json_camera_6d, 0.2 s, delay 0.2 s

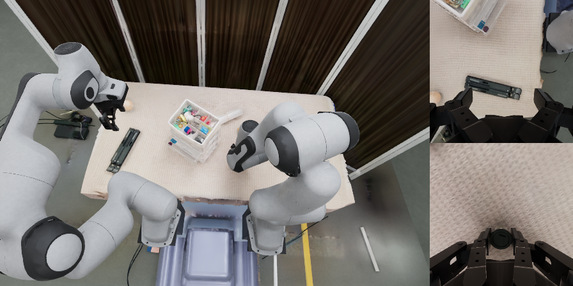R 137 80 1178, -1 45 89, 81 53 -25, 27. L -375 -92 875, 4 49 87, -7 87 -48, 85. Camera 1119, 1 -46 -89
{"right": {"position": [0.137, 0.080, 1.178], "rotation": [0.587, -0.718, 0.373, 0.809, 0.529, -0.255], "gripper": 0.027}, "left": {"position": [-0.375, -0.092, 0.875], "rotation": [0.997, 0.038, -0.070, -0.068, 0.873, -0.483], "gripper": 0.085}}

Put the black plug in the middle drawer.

{"right": {"position": [0.138, 0.078, 1.167], "rotation": [0.589, -0.718, 0.371, 0.808, 0.530, -0.257], "gripper": 0.000}, "left": {"position": [-0.375, -0.092, 0.875], "rotation": [0.997, 0.038, -0.070, -0.067, 0.873, -0.484], "gripper": 0.085}}
